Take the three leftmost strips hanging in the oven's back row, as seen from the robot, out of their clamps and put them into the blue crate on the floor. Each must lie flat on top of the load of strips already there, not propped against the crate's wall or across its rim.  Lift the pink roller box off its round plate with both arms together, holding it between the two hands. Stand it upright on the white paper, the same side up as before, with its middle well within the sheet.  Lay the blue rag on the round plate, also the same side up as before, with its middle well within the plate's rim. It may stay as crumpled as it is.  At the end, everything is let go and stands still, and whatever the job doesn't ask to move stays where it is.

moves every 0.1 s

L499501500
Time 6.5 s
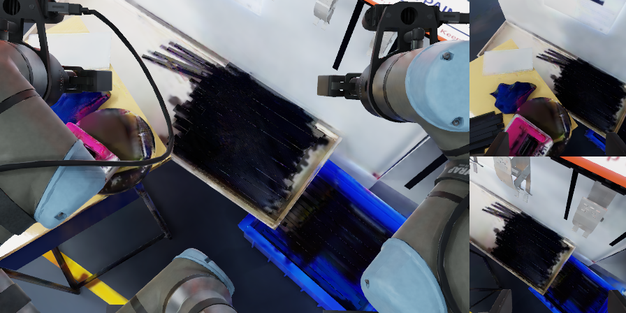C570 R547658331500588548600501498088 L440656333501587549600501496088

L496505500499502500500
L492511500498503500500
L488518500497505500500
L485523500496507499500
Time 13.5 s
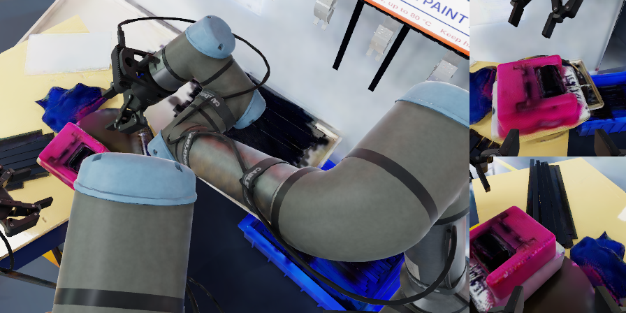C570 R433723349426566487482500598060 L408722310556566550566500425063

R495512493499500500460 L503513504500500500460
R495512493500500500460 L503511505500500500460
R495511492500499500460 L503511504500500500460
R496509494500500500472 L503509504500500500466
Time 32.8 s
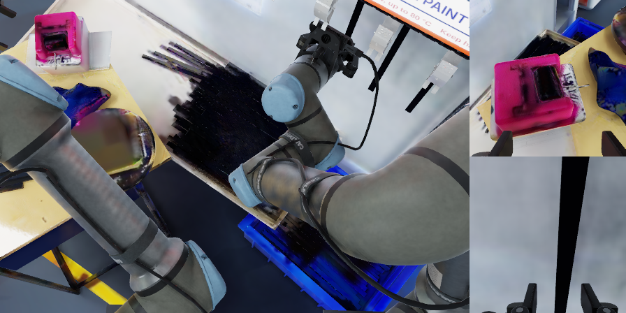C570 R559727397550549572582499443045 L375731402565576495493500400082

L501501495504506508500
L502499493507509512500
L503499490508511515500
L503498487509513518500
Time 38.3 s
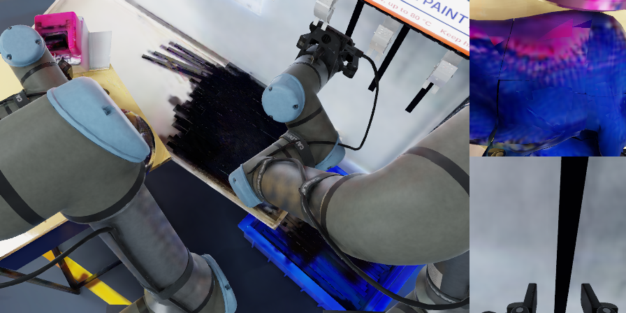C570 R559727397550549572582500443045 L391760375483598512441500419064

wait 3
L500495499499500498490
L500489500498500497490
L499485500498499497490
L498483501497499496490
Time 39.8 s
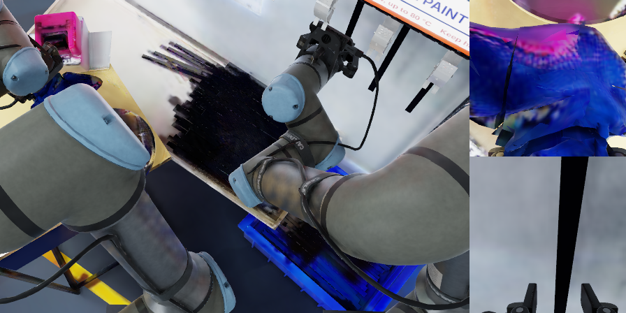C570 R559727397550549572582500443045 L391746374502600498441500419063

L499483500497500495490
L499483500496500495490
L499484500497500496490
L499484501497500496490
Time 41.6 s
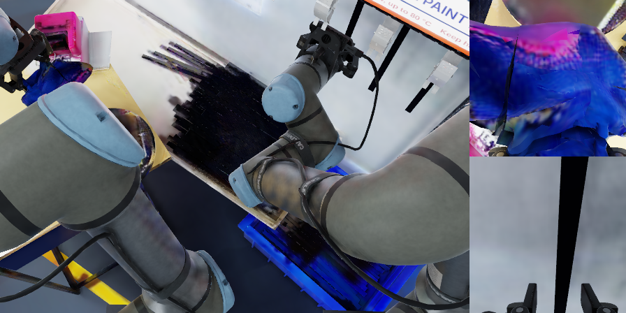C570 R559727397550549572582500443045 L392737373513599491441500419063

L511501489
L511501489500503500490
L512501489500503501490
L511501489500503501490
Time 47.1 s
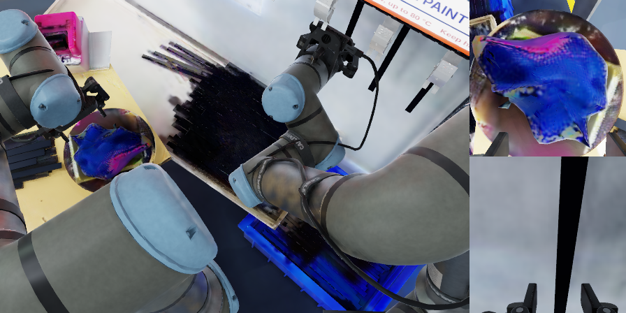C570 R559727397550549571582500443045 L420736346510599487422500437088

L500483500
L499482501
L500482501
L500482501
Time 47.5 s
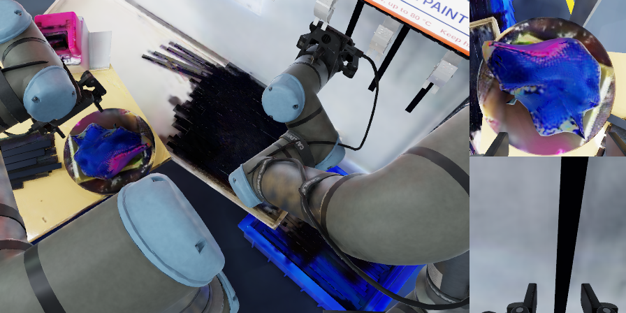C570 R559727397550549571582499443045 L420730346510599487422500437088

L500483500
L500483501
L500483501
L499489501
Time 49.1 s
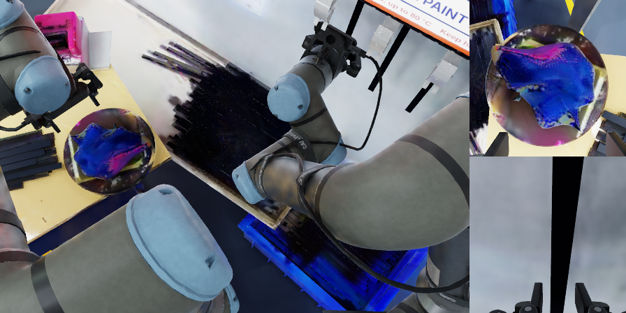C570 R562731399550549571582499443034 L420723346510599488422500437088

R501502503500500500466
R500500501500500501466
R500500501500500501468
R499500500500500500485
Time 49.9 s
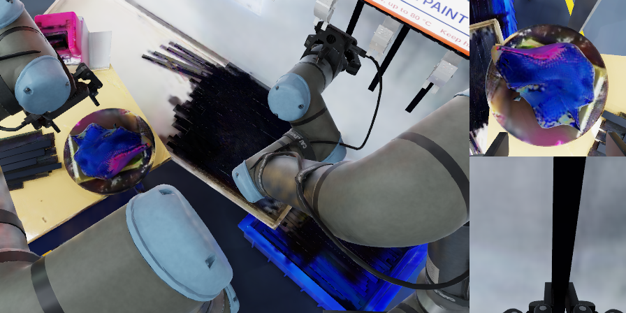C570 R563731399550549571582500443014 L420723346510599488422500437088

hold
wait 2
R500503500
R500507500
R500509500
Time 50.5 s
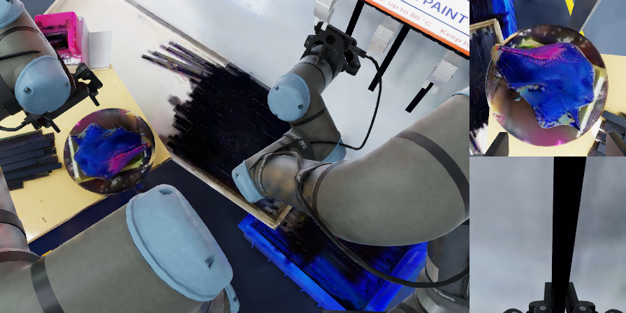C570 R562732399550548572582500443014 L420723346510599488422500437088

R500510500
R500509499
R501509499
R501507499
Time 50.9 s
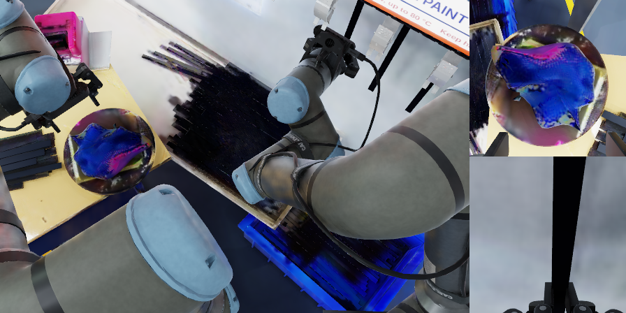C570 R562735399550548572582500443014 L420723346510599488422500437088

R500506500
R500506500
R500506500
R500505500
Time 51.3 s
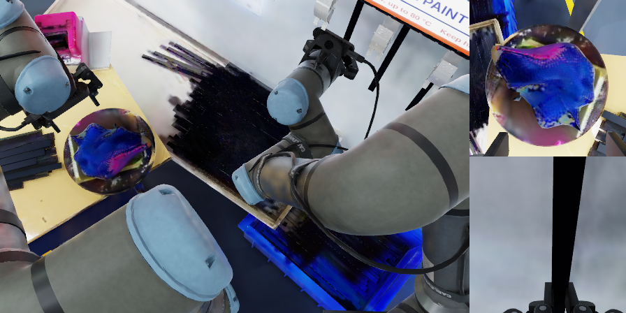C570 R562736399550549571582500443014 L420723346510599488422500437088

R500504500
R500504500
R500504500
R500504500
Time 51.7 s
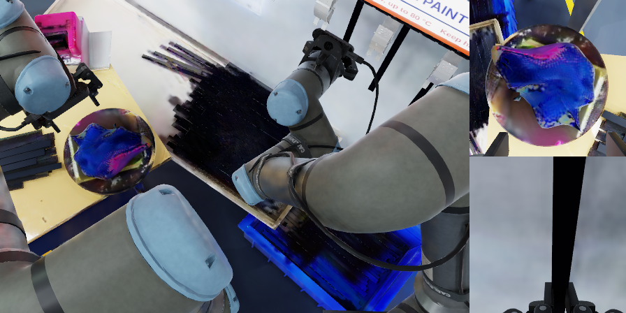C570 R562737399550549571582500443014 L420723346510599488422500437088

R500504500
R500504500
R500504500
R500504500
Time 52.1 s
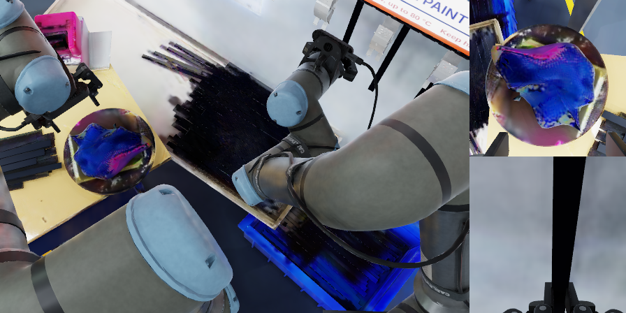C570 R562738399550549571582500443014 L420723346510599488422500437088

R500504500
R500504500
R500504500
R500503500
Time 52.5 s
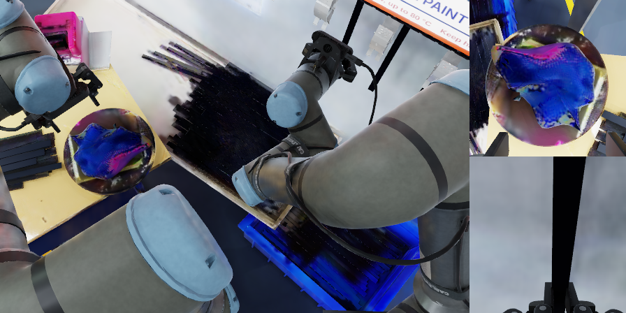C570 R562740399550549571582500443014 L420723346510599488422500437088

R500502500
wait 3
R499510497497499498490
R496535490490495493490
R492571478478490486490
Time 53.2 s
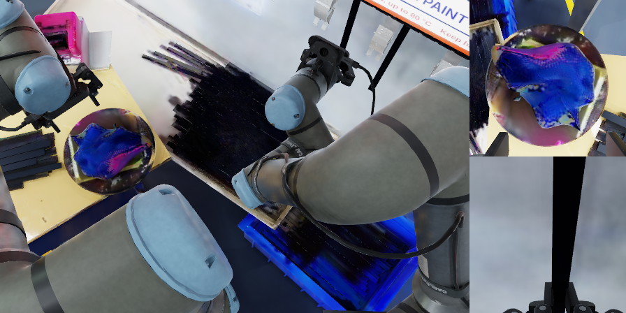C570 R562747397551551569584491446014 L420723346510599488422500437088

R492606461466486479490
R498629441457482474490
R510640419450479470490
R510591441466486480490
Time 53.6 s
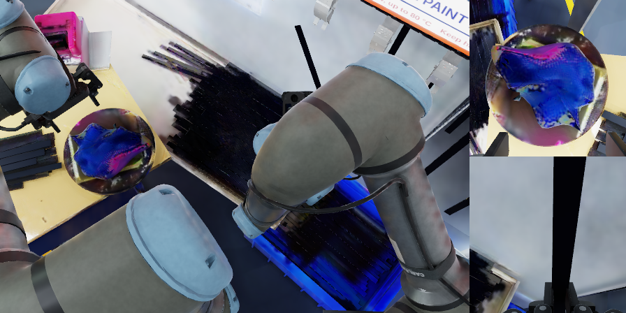C570 R563792376557565551580443483014 L420723346510599488422500437088

R521586428463486478490
R536588408456483475490
R533576419461485478490
R542560415461487479490
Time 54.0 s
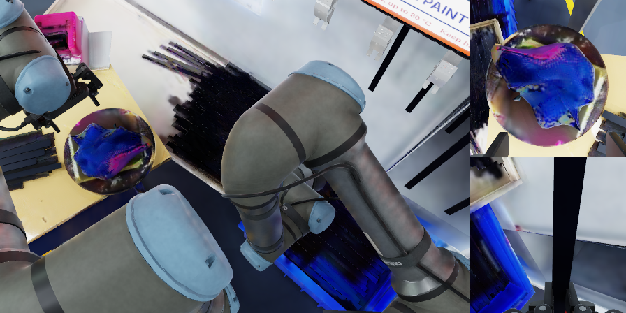C570 R574820348569566531560425528014 L420723346510599488422500437088

R554550404457487477490
R549542415463488480490
R551524422466490482490
R555512422465492481490
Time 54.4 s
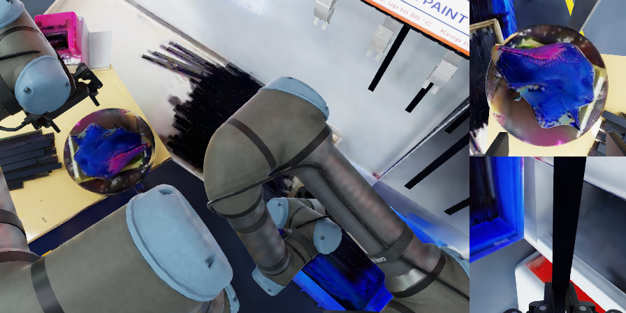C570 R593833318582556512534435568014 L420723346510599488422500437088

R569507406457491477490
R553497432468494483490
R534494458480496489490
R515496482491498495490
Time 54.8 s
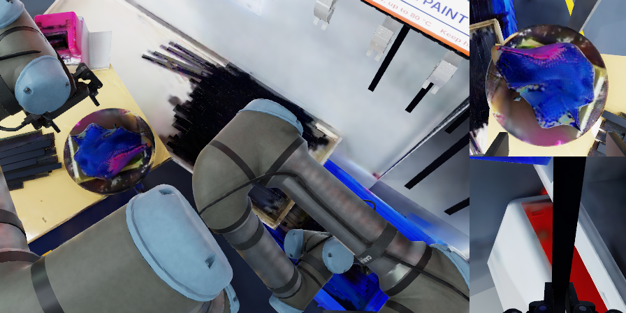C570 R612834296592539501516459590014 L420723346510599488422500437088

R504498495
hold
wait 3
R499505501500501501490
R496522504500502503490
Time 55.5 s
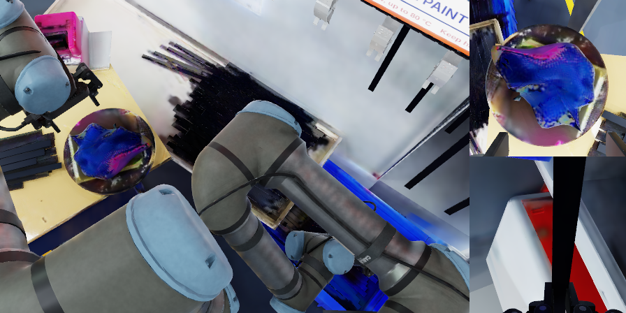C570 R612835295592539501517460590014 L420723346510599488422500437088

R491547508500503507490
R488570512499504510490
R486588516499506513490
R486600520500506515490
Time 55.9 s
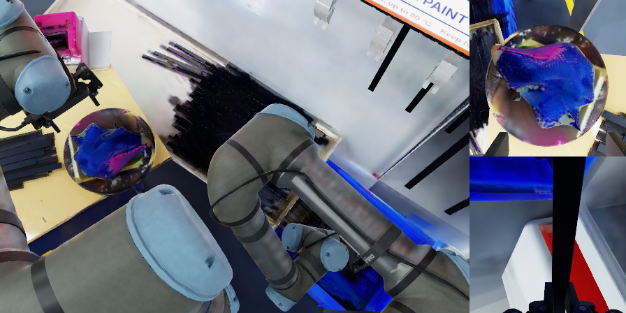C570 R607860300586551495527464589014 L420723346510599488422500437088

R488608523501506517490
R492610526502505518490
R496609528503505517490
R500602527505504516490
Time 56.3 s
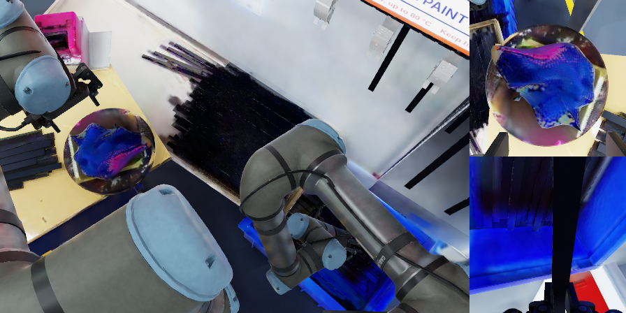C570 R604900309572569491540469586014 L420723346510599488422500437088

R505593525506502515490
R508581522507501514490
R510568519506501511490
R510553515506501508490
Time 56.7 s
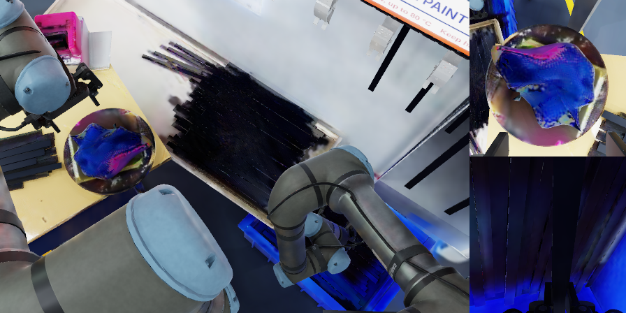C570 R606929317559580496547470583014 L420723346510599488422500437088

R509537510505500506490
R506522506503500504490
R503510502
R501503501
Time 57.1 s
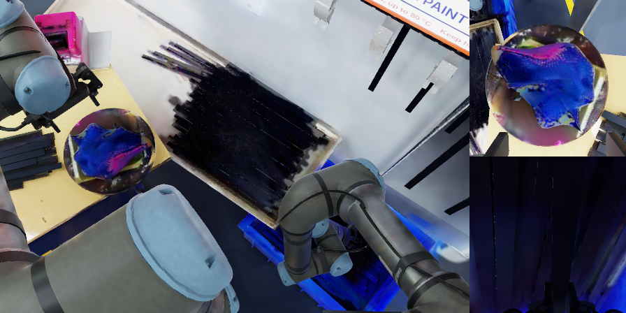C570 R608937319556583498548469582014 L420723346510599488422500437088

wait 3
R500501501
R500502500
R500503500
R500503499
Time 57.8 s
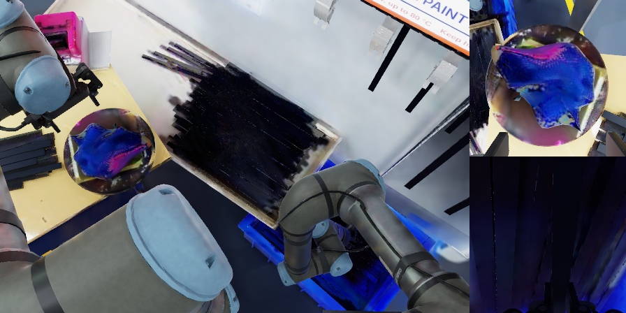C570 R608938319555583498548469582014 L420723346510599488422500437088

R500503500
R500502500
R500502500
R500503500
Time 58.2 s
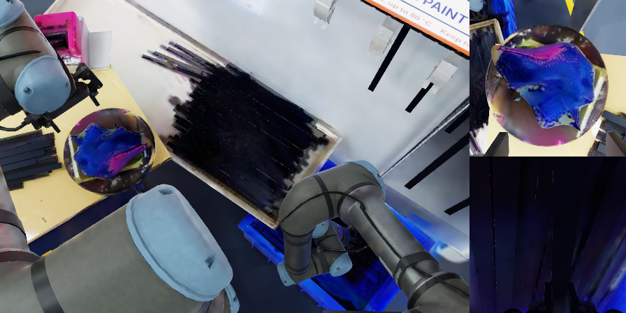C570 R608939319555583498548469582014 L420723346510599488422500437088

R500503500
R500502500
R500502500500500500531
R500502500500500500531
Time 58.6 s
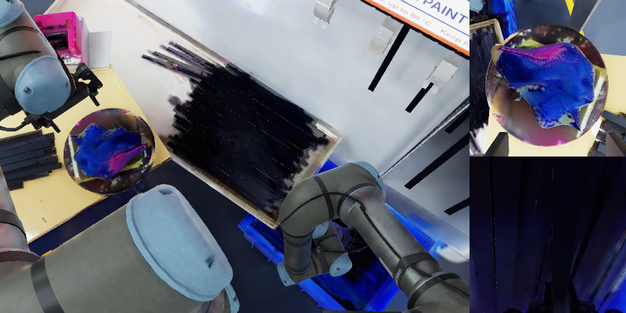C570 R608939319555583498548469582020 L420723346510599488422500437088

R500502500500500500531
R500500500500500500520
R500500500500500500506
hold
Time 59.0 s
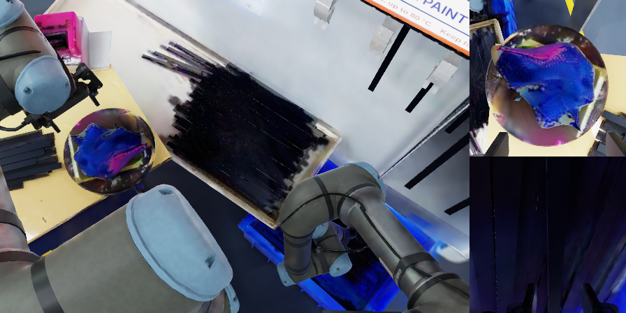C570 R608940319555583498548469582045 L420723346510599488422500437088

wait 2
R499497500
R495489500501500499500
R490476501502501498500
R484462502504502496500
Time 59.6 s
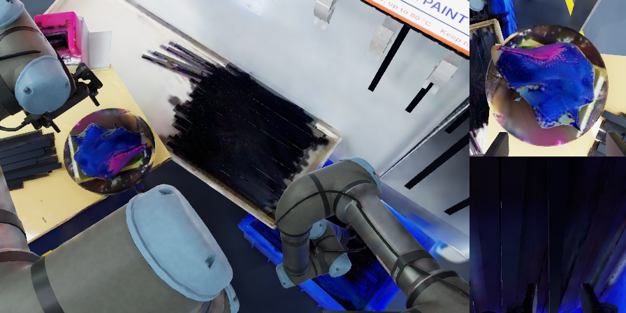C570 R607934319557582499548468581045 L420723346510599488422500437088

R482449501505503495500
R480438498506504495500
R479428496506504495500
R479420494507503494500
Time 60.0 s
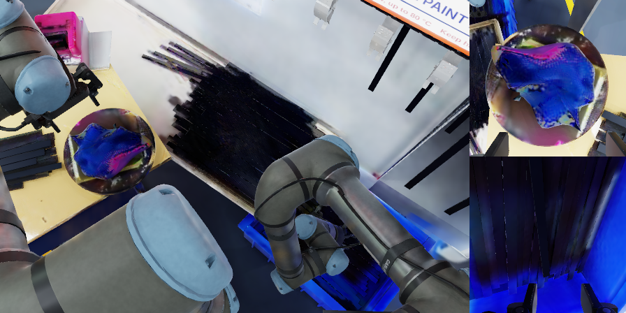C570 R600912317562578501550459576045 L420723346510599488422500437088

R482414492508503493500
R486411490509503493500
R489412489509503494500
R492416488509501495500
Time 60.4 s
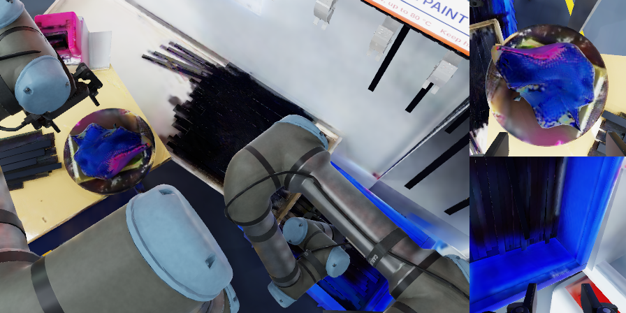C570 R595880312568573507549447570045 L420723346510599488422500437088

R495424489508501495500
R497435491507501496500
R498450494506501497500
R499468496504500499500
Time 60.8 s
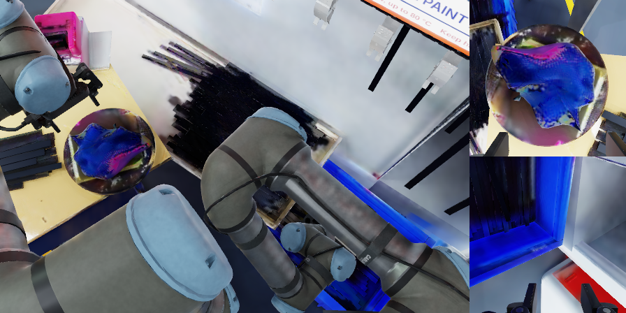C570 R594857309572569512547439564045 L420723346510599488422500437088

R499486499
R499497501
hold
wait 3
R497498505502500500500
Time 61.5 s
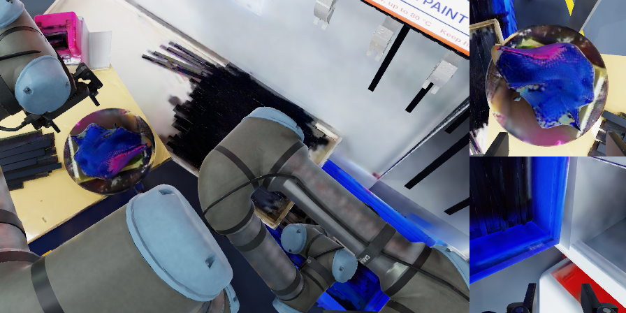C570 R594855309572568513547439564045 L420723346510599488422500437088

R489492516506502502500
R478482532511504505500
R468470548517506509500
R462457561521508511500
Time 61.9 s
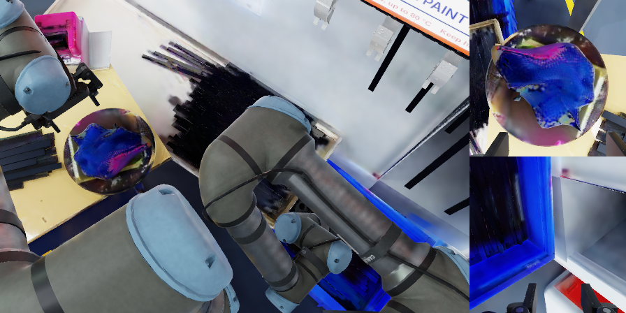C570 R585848321567571520555434551045 L420723346510599488422500437088

R460443571526510513500
R461427578529513514500
R466413580532514516500
R473399579534515517500
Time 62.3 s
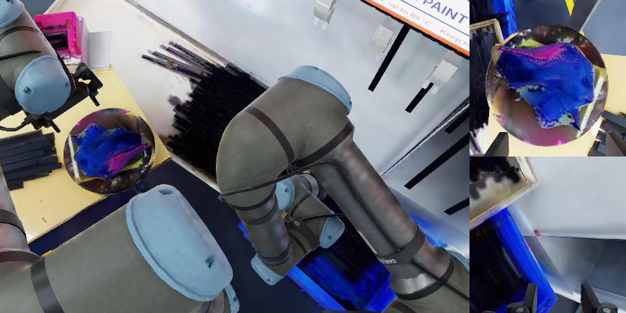C570 R571821349557573537573434516045 L420723346510599488422500437088

R482389574536516518500
R492380566536517519500
R503377555535518519500
R512377542533517518500
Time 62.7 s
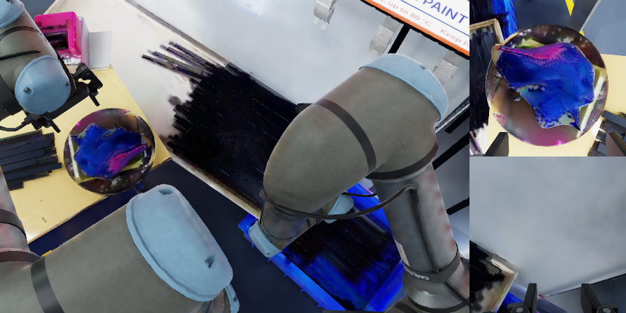C570 R568777372550565557586457474045 L420723346510599488422500437088

R519383530531516517500
R523393519529514515500
R525406511525513514500
R523423504521511511500
